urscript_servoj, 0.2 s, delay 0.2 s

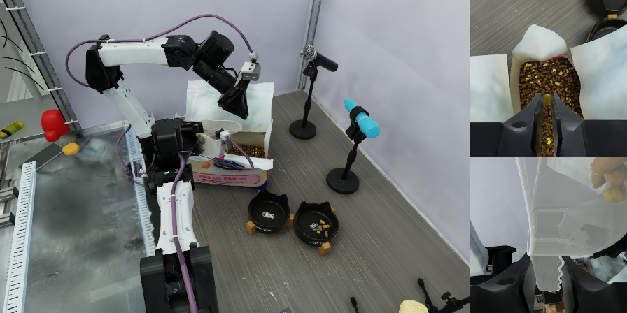R joints 81 71 53 6 20 85, 86 113 312, 47 86 -19, 4 -23 -97, 26. L joints -27 67 72 -43 6 6, 286 144 277, 65 -46 -61, -58 -81 -1, 7. Camera 8 -529 843, 24 65 -72, 94 -34 0
servoj([1.4191, 1.2358, 0.9335, 0.1013, 0.3509, 1.4824]) # right
rq_move(178) # right
servoj([-0.4660, 1.1648, 1.2544, -0.7427, 0.1118, 0.1065]) # left
rq_move(235) # left

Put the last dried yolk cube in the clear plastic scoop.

rq_move(255) # right
servoj([-0.5188, 1.3084, 1.7766, -1.2539, 0.2661, 0.2522]) # left
rq_move(255) # left
